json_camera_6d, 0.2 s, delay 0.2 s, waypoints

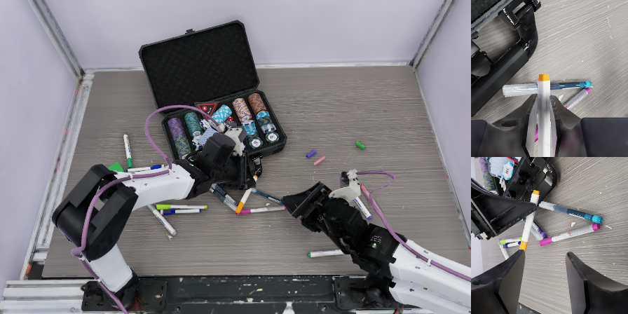R 141 113 901, -39 -46 80, 66 48 59, 44. L 39 65 993, 60 -4 80, 80 2 -60, 12. Camera 951, -3 -50 -86
{"right": {"position": [0.141, 0.113, 0.901], "rotation": [0.649, -0.752, -0.116, 0.655, 0.476, 0.587], "gripper": 0.044}, "left": {"position": [0.039, 0.065, 0.993], "rotation": [-0.010, -0.999, -0.040, 0.796, 0.016, -0.605], "gripper": 0.012}}

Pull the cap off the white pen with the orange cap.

{"right": {"position": [0.094, 0.125, 0.904], "rotation": [0.738, -0.667, -0.100, 0.569, 0.536, 0.624], "gripper": 0.064}, "left": {"position": [0.078, 0.038, 0.973], "rotation": [-0.144, -0.988, -0.058, 0.731, -0.067, -0.679], "gripper": 0.000}}
